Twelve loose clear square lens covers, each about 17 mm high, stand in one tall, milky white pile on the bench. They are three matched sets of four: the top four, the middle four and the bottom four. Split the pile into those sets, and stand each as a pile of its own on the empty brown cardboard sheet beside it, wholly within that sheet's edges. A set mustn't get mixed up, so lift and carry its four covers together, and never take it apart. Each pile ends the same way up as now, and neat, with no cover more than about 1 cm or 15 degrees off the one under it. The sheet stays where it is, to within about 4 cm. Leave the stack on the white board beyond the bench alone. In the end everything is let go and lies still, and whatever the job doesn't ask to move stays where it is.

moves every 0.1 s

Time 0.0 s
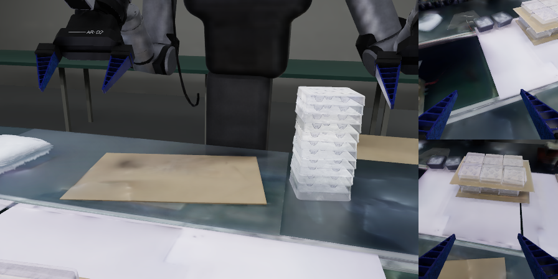C518 R442524391493558419400500509104e458519495 L570522357460556428414504550103e610511463

R503500501500499500500 L500500501502499500500
R507500502501498500500 L500500503503498500500
R516500506502495501500e481497505 L499499505506496500500
R524498508503493502500e474495506 L499500508510494501500
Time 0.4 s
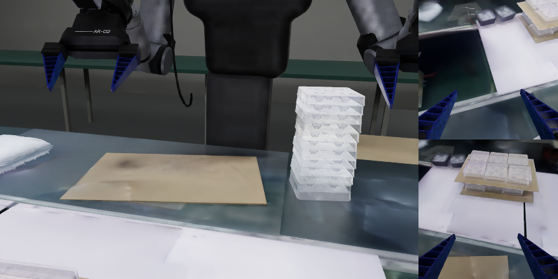C518 R446524393496560420400499504104e454518496 L571523359464562431411499546103e610510460

R530499512504491503500 L498497510512493501500
R534498512504489502500 L499498512514492501500
R521498507502493501500e481494499 L498497506508495500500
R521498506502494502495e476492497 L499498506508495500494
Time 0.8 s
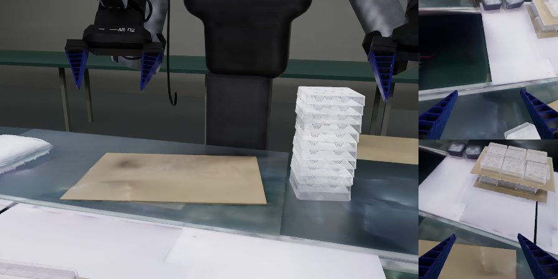C518 R456523396503564423400497494104e449517497 L570522362469571437407492537103e609509453

R530499510504490503495 L499500511514492501494e511484479
R523498507503493501500 L498498506509495501500e517483485
R521498507502494501500e487494491 L500500507509495500500
R529498511503491502500e484492487 L500502512514492501500
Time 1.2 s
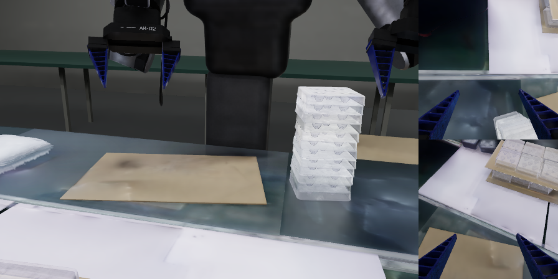C518 R467523401510568428402495482100e444515493 L571523367475582449404484523098e613502445

R521498508503493502500 L499498506508495501500e511484487
R521498507503493502495 L499498506508495501495e515480488
R530499510504491502495 L501502512514492500500
R523498507502493501500e488492486 L499500507509495500500
